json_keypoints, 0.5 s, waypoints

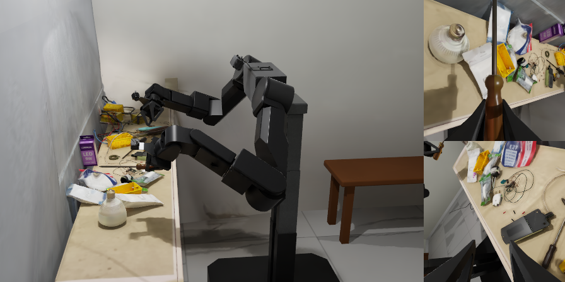R 544 -222 157, 8 84 -54, 63 -47 -62, 41. L 541 335 182, 49 -50 -71, -4 -83 56, 19. Base. Camera 485 1768 787, -10 -93 -34, -99 10 0
{"right": {"points": [534.1, -322.1, 221.6, 525.1, -207.5, 175.5, 563.4, -236.0, 137.6]}, "left": {"points": [482.2, 395.8, 267.4, 540.3, 319.3, 193.0, 542.0, 351.4, 171.3]}, "base": [0.0, 0.0, 0.000]}

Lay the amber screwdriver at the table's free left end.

{"right": {"points": [550.3, -401.0, 218.3, 538.1, -315.3, 129.6, 592.0, -342.7, 117.2]}, "left": {"points": [482.9, 493.2, 259.4, 541.7, 469.1, 157.1, 542.4, 488.9, 154.8]}, "base": [0.0, -0.1, 0.000]}
